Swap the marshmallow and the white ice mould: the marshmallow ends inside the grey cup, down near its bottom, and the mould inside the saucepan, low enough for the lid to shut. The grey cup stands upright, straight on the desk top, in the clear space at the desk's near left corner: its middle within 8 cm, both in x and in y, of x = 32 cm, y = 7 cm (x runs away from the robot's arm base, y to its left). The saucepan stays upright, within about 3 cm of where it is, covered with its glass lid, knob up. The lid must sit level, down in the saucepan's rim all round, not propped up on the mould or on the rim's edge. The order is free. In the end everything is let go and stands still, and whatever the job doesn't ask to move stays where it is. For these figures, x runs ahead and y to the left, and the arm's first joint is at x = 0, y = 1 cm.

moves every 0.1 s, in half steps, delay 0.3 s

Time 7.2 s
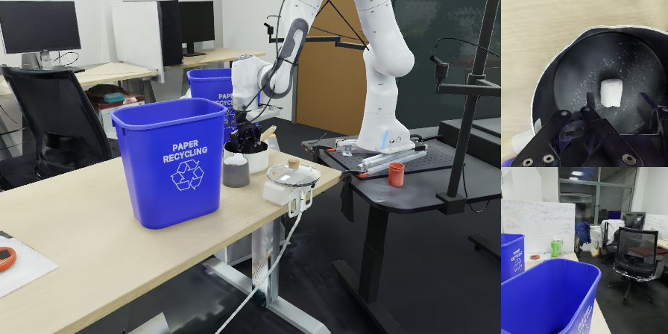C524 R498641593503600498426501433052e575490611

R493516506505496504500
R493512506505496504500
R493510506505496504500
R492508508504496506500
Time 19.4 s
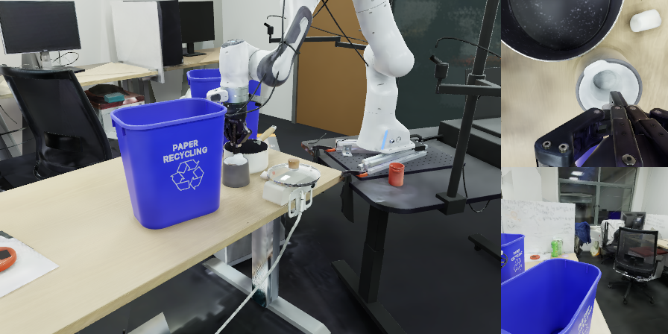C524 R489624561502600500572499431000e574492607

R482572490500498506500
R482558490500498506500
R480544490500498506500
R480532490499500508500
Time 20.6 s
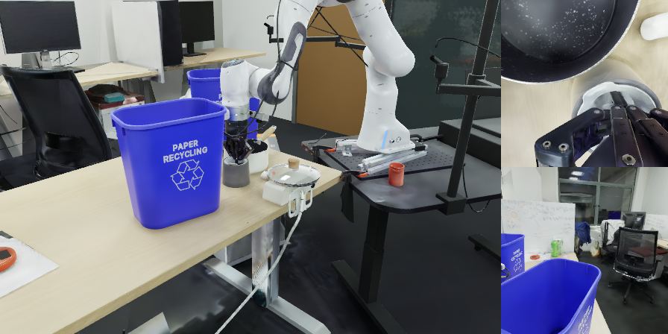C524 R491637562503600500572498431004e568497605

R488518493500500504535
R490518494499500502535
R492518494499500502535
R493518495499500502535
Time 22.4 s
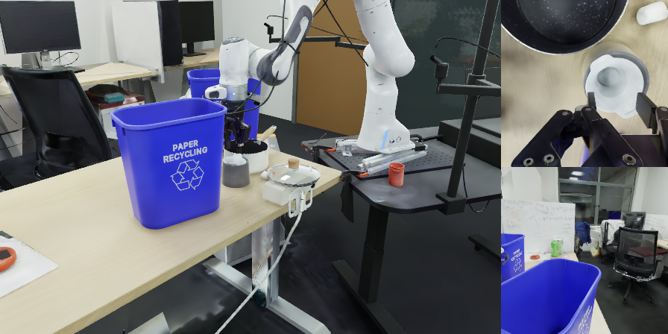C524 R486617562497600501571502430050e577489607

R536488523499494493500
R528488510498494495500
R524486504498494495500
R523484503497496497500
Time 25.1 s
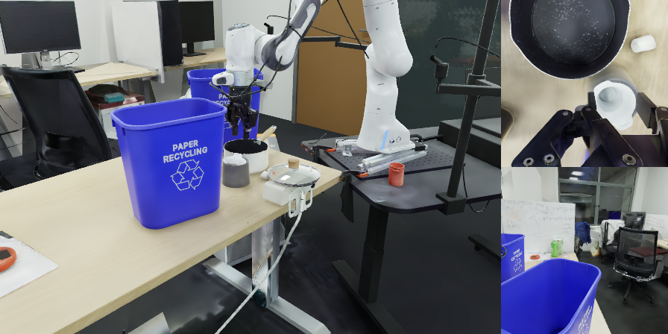C524 R492612570500600500572500431050e585484610

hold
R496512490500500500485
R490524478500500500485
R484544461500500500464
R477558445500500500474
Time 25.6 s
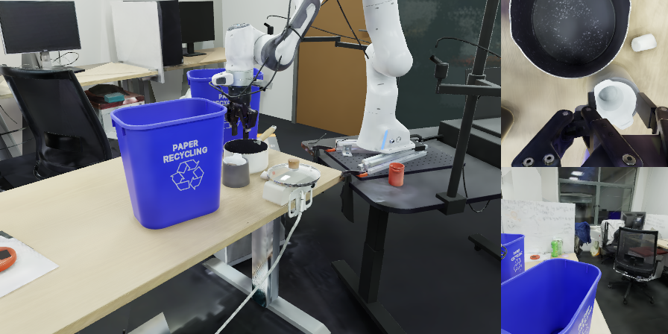C524 R492612570500600500572500431046e584484610

R475558446501500503466
R473552454501502503474
R475536472502502505484
R479520487502502505493
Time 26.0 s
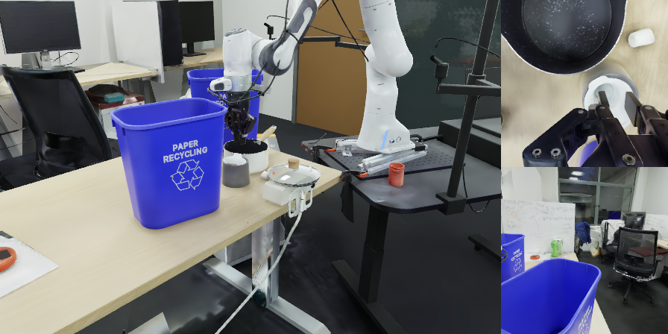C524 R492618564503600499573498432016e580487609

R482508497503502508500
R485502500503502508500
R487500501503502508500
R489502500503500508500
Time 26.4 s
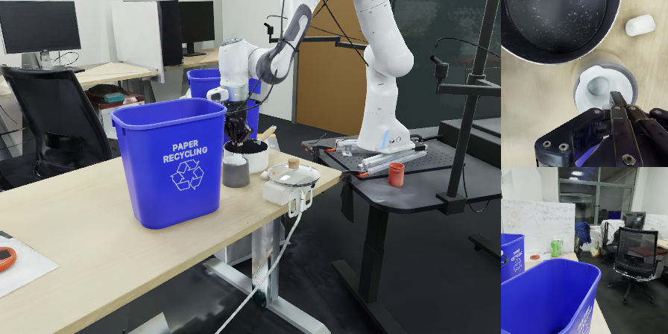C524 R490622561504600499573496431000e575490607

R494502500502500505500
hold
hold
hold
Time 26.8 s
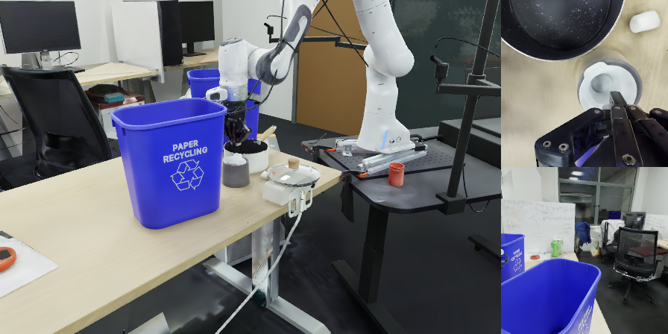C524 R488622561501600500573499431000e575490607

R503502503
R503502503
hold
hold
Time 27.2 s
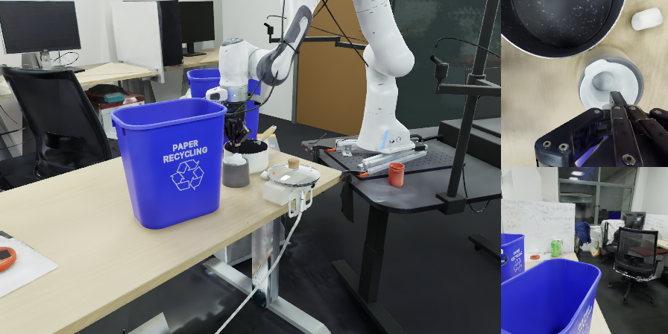C524 R488622561501600500572500431000e575491606

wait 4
R494514498
R487532495
R487552495
R486570492
R488574493
R490572492
R492556494
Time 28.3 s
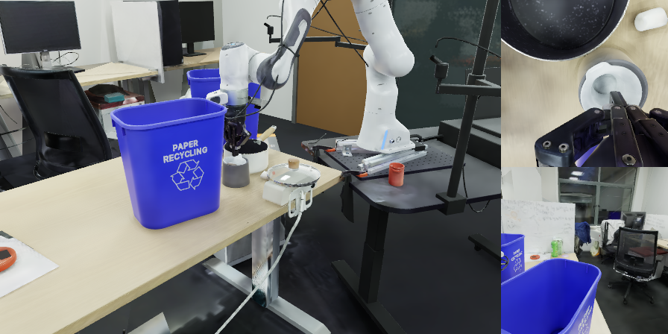C524 R488627561500600500573500431000e573493606

R492544494
R491528496
R491520496
R489512495
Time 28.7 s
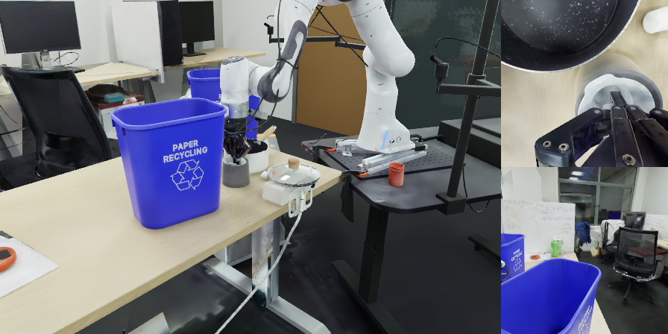C524 R489637561501600500573499432000e569497605

R492510494
R492508494
R492506494
R491506496502502501540
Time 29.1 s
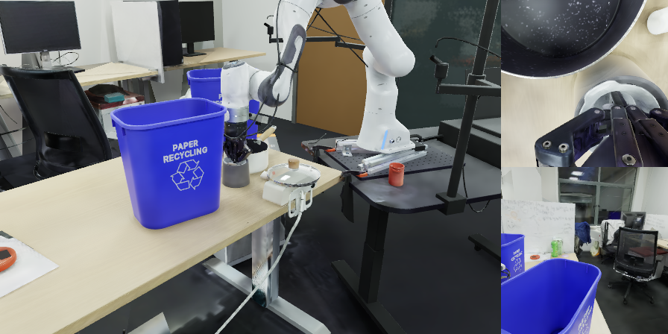C524 R489639561501600499573499432000e567498605

R491506496502502501540
R493506497500502500540
R495504496500500500537
R497504497500500500537
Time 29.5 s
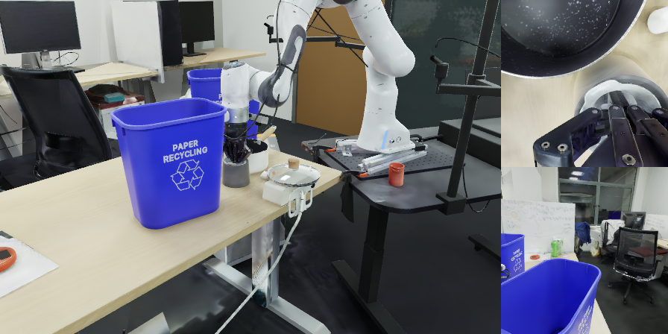C524 R489639561500600500573500431012e567498605

R499504497500500500537
R499504497500500500537
R500504500501500498537
R500504500501500498537
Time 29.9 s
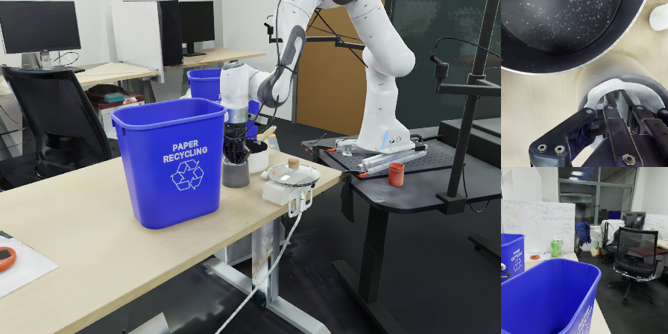C524 R488639560500600500572500431013e567498604

R500504500501500498537
R502488501501500498537
R504470502501500498537
R507434503501500498537
R511396505501500498537
R516360509501500498537
R525338513499500497537
R536354534500498496537
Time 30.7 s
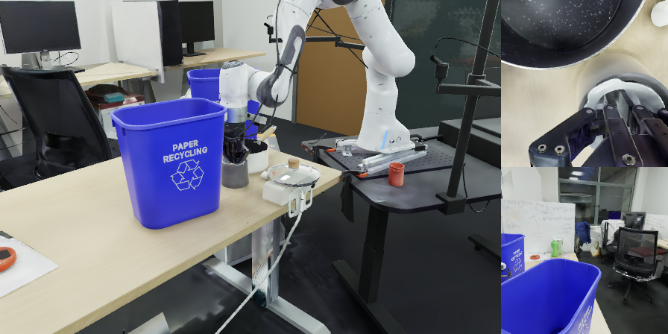C524 R486637560499600500572501431013e569497604

R544380555498496495537
R549424566498496495537
R551454565498496495537
R548474546498496495537
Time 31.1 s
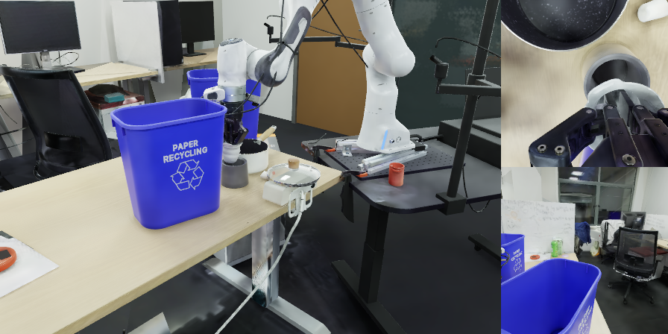C524 R485618561498600501571502430013e576490606

R541482526498496495537
R537482511497496497537
R531480504497496497537
R528478505497496497537
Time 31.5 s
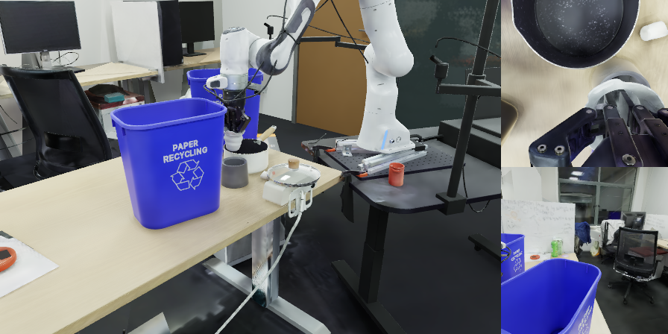C524 R488615569499600501571502430013e581486609

R526476506497496497537
R523478507498496499537
R518482508499496497537
R513490505501498498537
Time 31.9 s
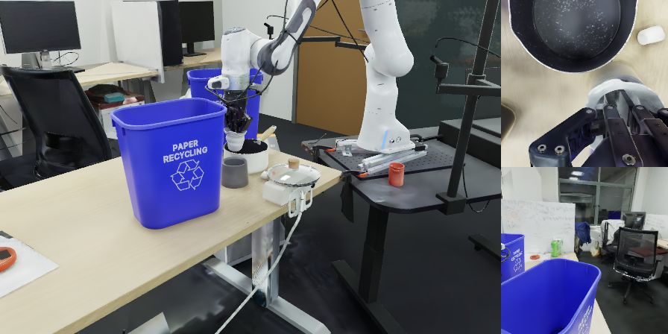C524 R490614568500600500572500430013e582485609

R506496502501500498537
R500502500500500500537
R496506498500500500537
R494506498500500500537
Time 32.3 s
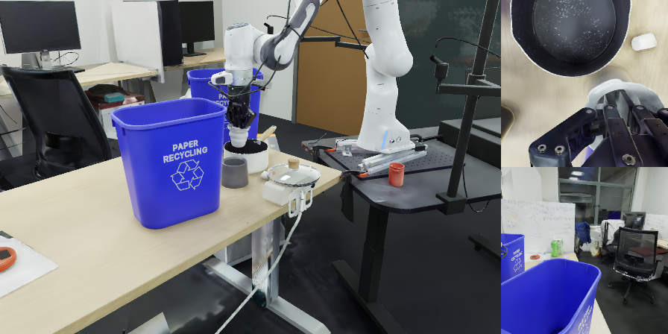C524 R492611570500600500573500431013e585484610

R493504497500500500537
R493504497500500500537
R493504497500500500537
R493504497500500500537
R493504497500500500537
R493504497500500500537
R493502497500500500537
R494500498500500500537
R496500498500500500537
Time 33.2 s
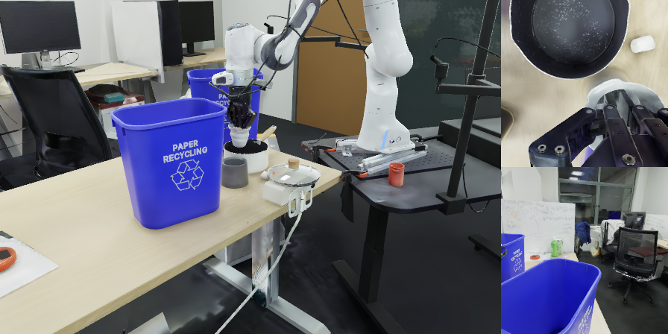C524 R493612570501600500573500431013e585484610

R498500499500500500537
R500500500500500500537
R502500501500500500537
R502498501500500500537
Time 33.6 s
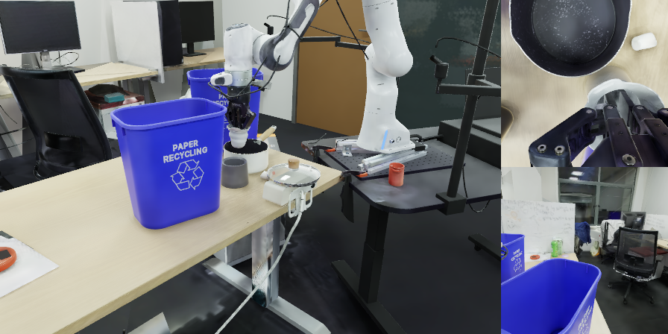C524 R492612569501600500572499431013e584484610

R506498522500510500537
R508498542500520500537
R515498578500548500537
R524498605500572500537
R531506619501588503537
R533512618500594504537
R530548588500584506537
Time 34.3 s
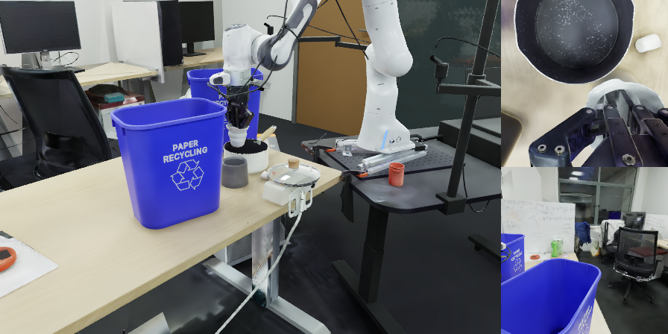C524 R491613577502600500561499421013e585484611

R527580561500572506537
R522602531500548506537
R514616512498530504537
R509602504500516504537
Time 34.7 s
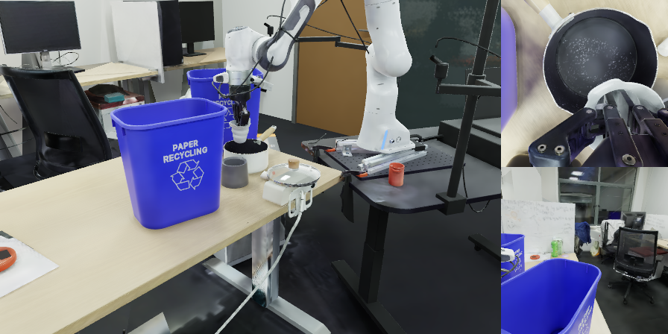C524 R494618592502600500524500403013e585483614

R504586502500510504537
R502560501502506505537
R501540503502504505537
R498524504502504505537
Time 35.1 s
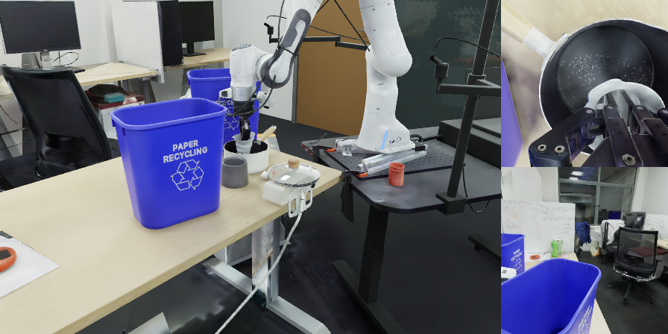C524 R497633594503600499513498401013e579487614

R498516504504504506537
R498510506504504506537
R498510504504504506537
R497506503502504505537
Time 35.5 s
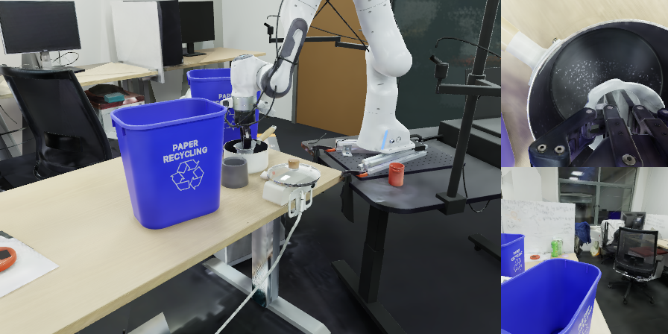C524 R497639594503600499513498401013e575490614

R497504503502504505537
R496504505502504505487
R496502505502504505487
R498504504502502505487
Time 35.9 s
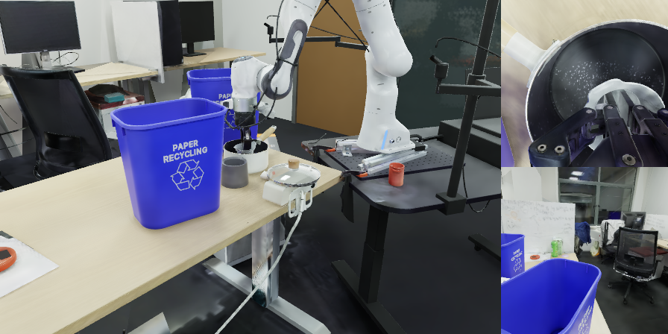C524 R498640594503600499513499401013e574490613

R504502502
R506502500
R506500500
R504498502500500500493
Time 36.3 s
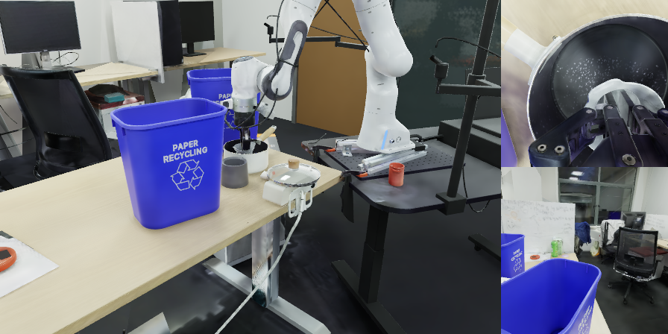C524 R496640594500600500512500401013e574491613

R503496503
R501496503
R500500500
hold
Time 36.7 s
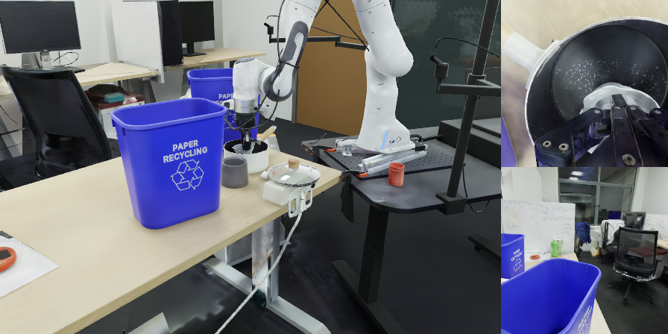C524 R497640594500600500511500401000e575490613

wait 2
R500480500
R500458500
R501416498
R504382495499498497500
R508374471500494496514
R510378446498490495508
R506414401494484493515
R501448366492482492507
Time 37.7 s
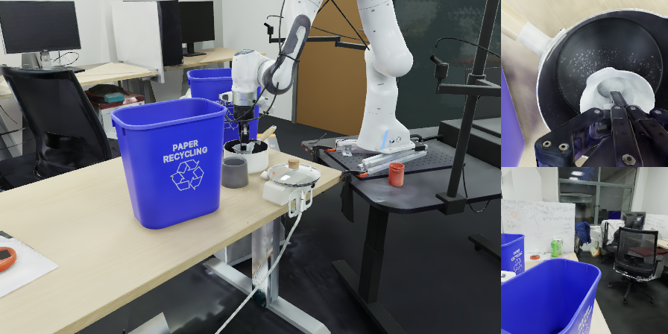C524 R494629594498600501511501401004e580486612

R493478339493480491519
R486496325493480491511
R480510334493484491518
R476520349495488491509
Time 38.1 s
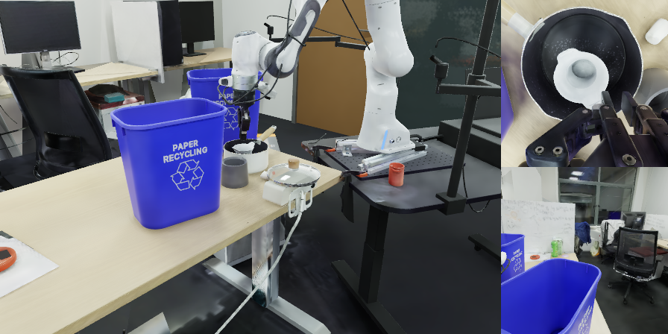C524 R495617578497600500520500402020e586483610

R478530391498492490510
R481538427498496490500
R483532463499498491500
R488522482501500492500
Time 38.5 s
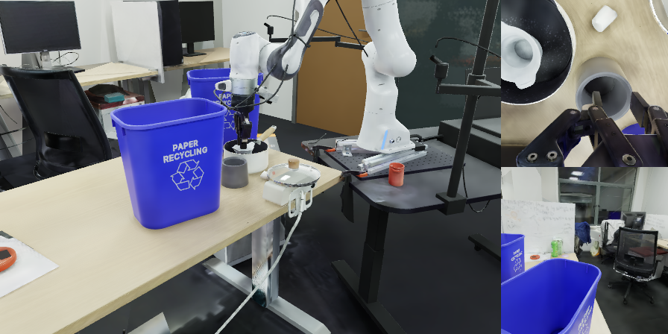C524 R493618556497600497528497404039e582486604

R489510491500500494500
R492502492
R496500494
R496500494500500494500
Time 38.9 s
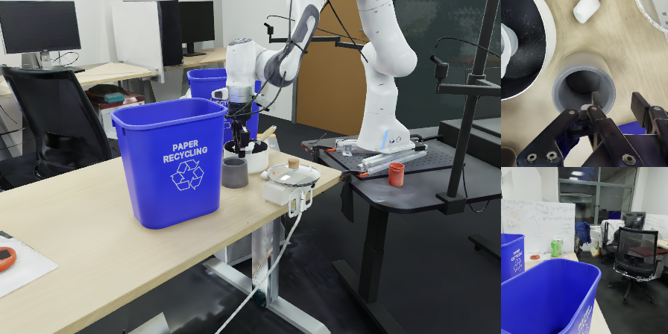C524 R492622552499600496528497404040e578489602

R498502495
R498504495
R500504496
hold
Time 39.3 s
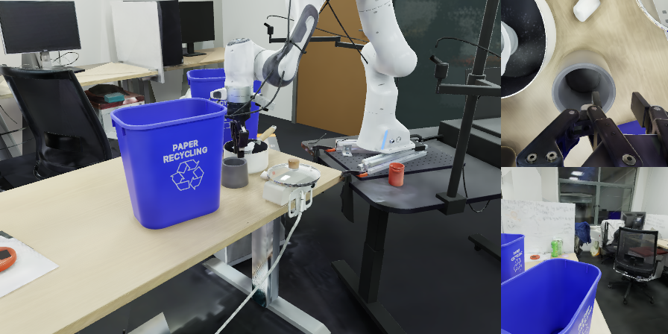C524 R491621551500600497528497404040e577490602

hold
hold
hold
hold
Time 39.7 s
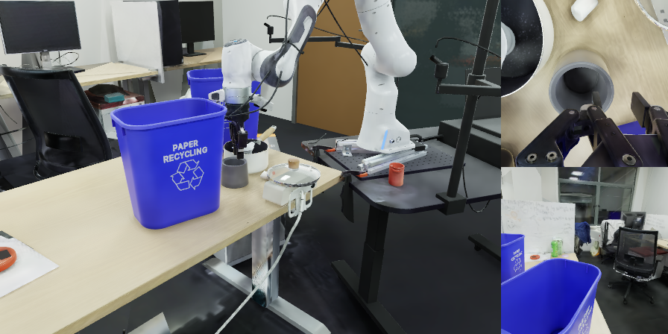C524 R491622551501600496528496404040e576491602

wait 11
R493518495
R484538487
R484560487
R484580487
R483578489
R482570492
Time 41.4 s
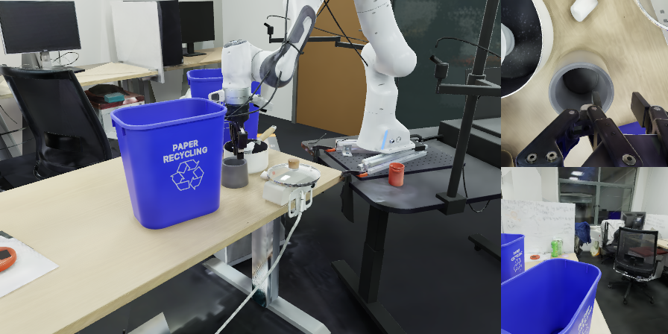C524 R492624551502600496528496404040e575492602

R481554494501500507500
R480540496501500507500
R481528494501500507500
R481524494501500507500
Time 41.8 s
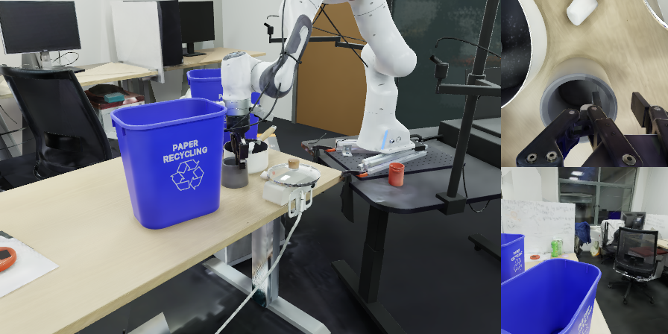C524 R493632550504600496528495404040e571495601

R481520494501500507500
R480518496501502507500
R480518496501502507460
R480518496501502507460
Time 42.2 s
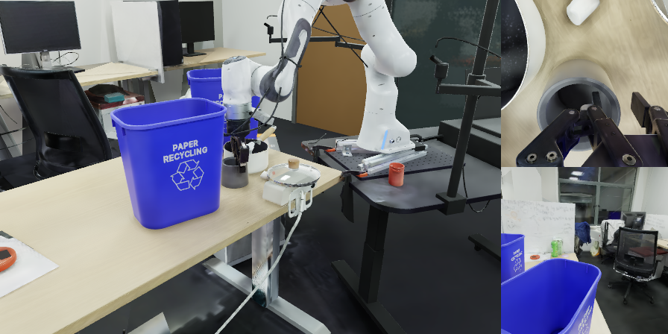C524 R493634550504600496529495404040e570496600

R483516495500500504464
R487512495499500502473
R491506496499500502483
R496502500500500500491
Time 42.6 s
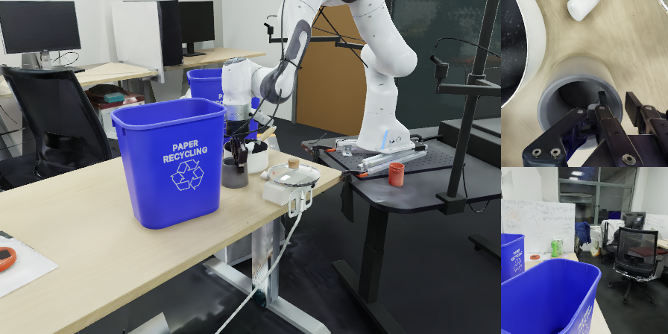C524 R491635550502600497528496404017e570497600

R499502502500500500491
R499502502500500500491
hold
hold
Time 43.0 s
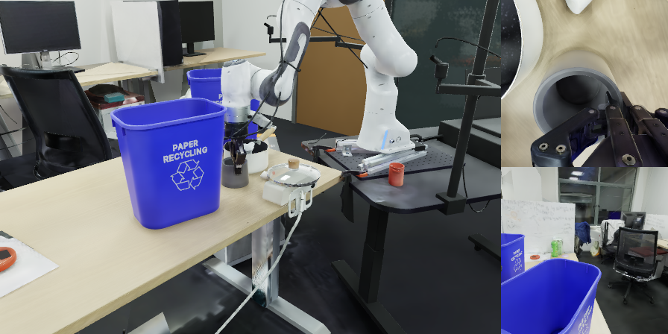C524 R490636550501600496528496404009e570497599

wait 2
R501482503
R503462503
R507418505
R509376504
R528336511
R551314519
R594334530
R633366544500498494491
R672414561500496494491
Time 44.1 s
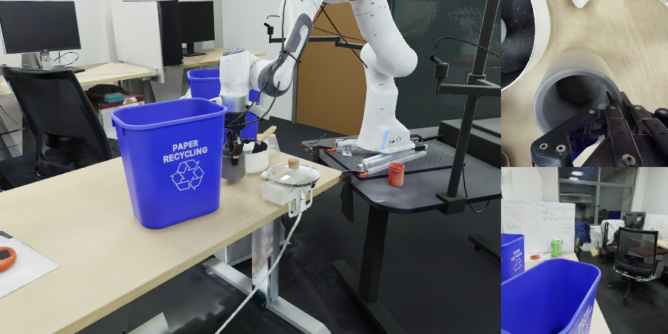C524 R488622550499600497527497404009e576492601

R694448574500496494491
R705468581500496496491
R702474582
R696478581
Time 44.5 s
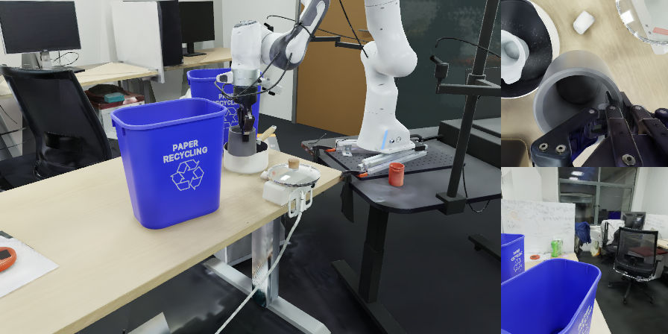C524 R503608555500600497526497404009e592481605

R689482581496496505491
R665510571498496506491
R643536562497496507491
R601578544498496506491
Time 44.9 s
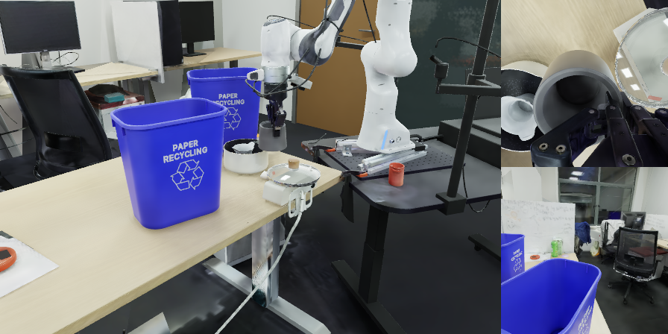C524 R528608564504600498526497404009e611475609

R568610530498496506491
R538612518
R519606506
R509582499
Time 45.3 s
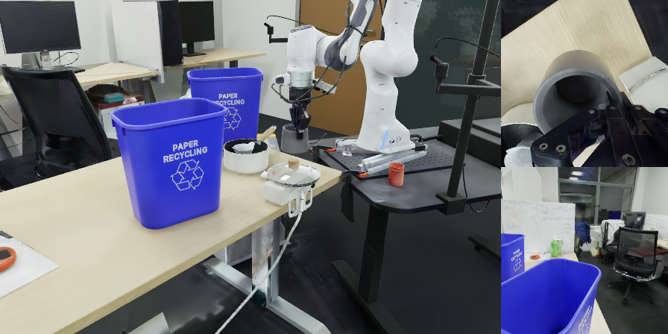C524 R544618572501600497527497404009e619474611

R501560498
R498538499
R494522500
R493508501
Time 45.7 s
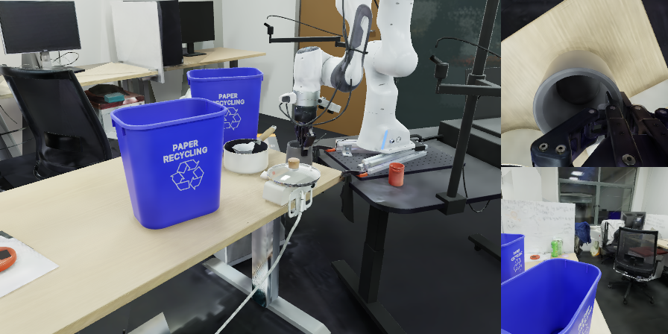C524 R548632572501600497528497404009e608475607

R493498501
R500500500
hold
hold
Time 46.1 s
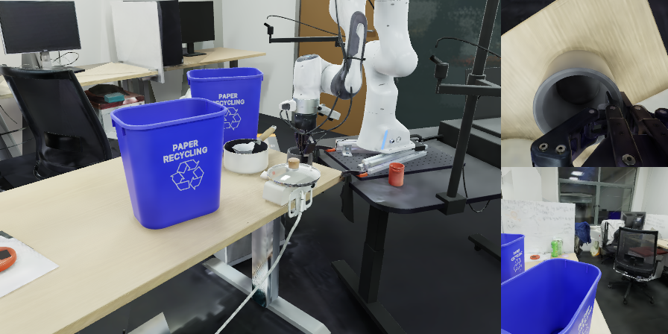C524 R547636572501600496528496404009e602477606

hold
hold
R504500502501500498525
R504500502501500498525
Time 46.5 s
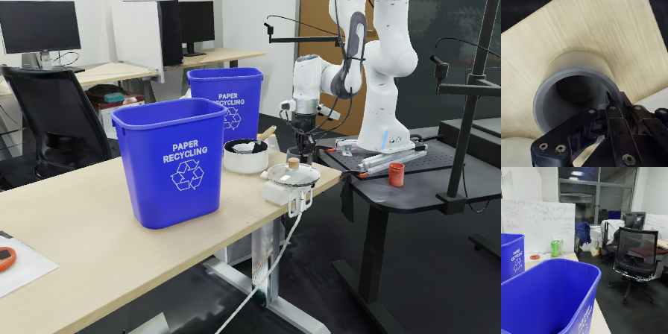C524 R547636572501600496528496404009e602477606

R504500502501500498524
R502498501500500500514
R500496500500500500505
hold
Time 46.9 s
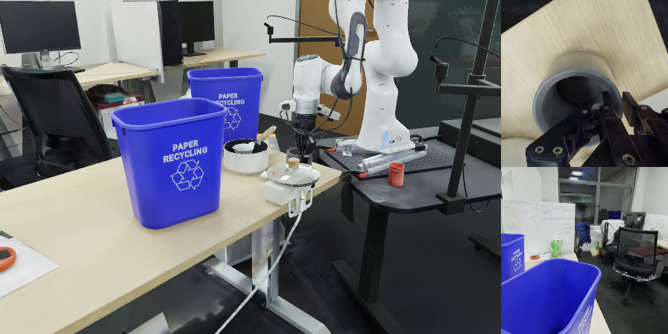C524 R547636572501600496528496404029e602477606

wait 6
R500478500
R502458501
R494424500501508498500
R487396499501514498500
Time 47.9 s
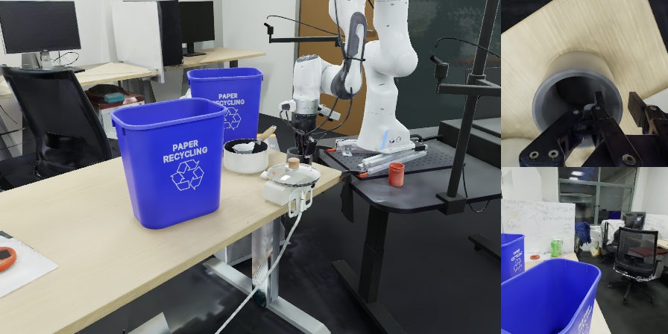C524 R547636571501600496528496404034e603477606

R456396491503532499505
R430408486503552499505
R401442483503572497508
R379476484506582496505
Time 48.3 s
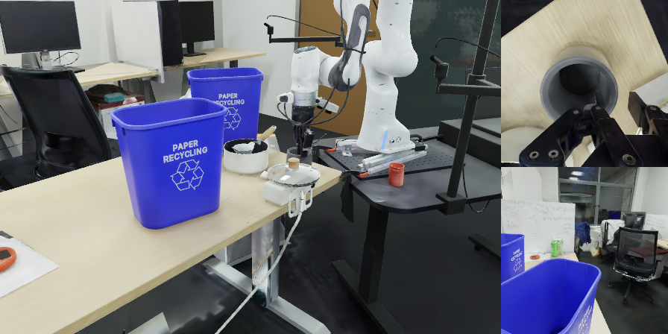C524 R544625571501600496521496402035e610475608

R372518484507584494507
R375552478506580492500
R402590481504566491505
R428614485502552490500
